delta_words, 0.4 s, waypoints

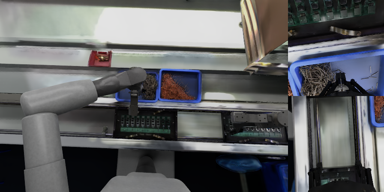R 393 807 62, -48 88 2, 4 0 100, 71. L -44 861 221, 0 100 0, -99 0 10, 2. Camera 917, -1 97 24, 100 1 0

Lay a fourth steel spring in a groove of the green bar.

R right 0 tipaway 0 open 1 L right 51 down 11 near 156 ccw 3 close 2
